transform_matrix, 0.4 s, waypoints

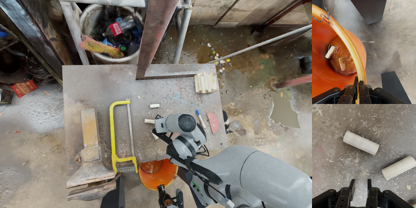R 409 -186 23, 0 1 -100, 83 55 0, 27. L 22 -42 -87, 13 -3 -99, -95 28 -13, 5. Camera 493 33 876, 4 -26 -97, -36 -91 22
right matrix: -0.554 0.832 0.000 0.409 0.832 0.554 0.008 -0.186 0.007 0.005 -1.000 0.023; gripper: 0.027
left matrix: -0.279 -0.951 0.131 0.022 -0.960 0.277 -0.031 -0.042 -0.007 -0.135 -0.991 -0.087; gripper: 0.005

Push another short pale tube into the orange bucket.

right matrix: -0.543 0.840 0.001 0.399 0.840 0.543 -0.003 -0.154 -0.003 -0.001 -1.000 0.022; gripper: 0.026
left matrix: -0.279 -0.951 0.132 0.022 -0.960 0.278 -0.031 -0.042 -0.007 -0.135 -0.991 -0.087; gripper: 0.000
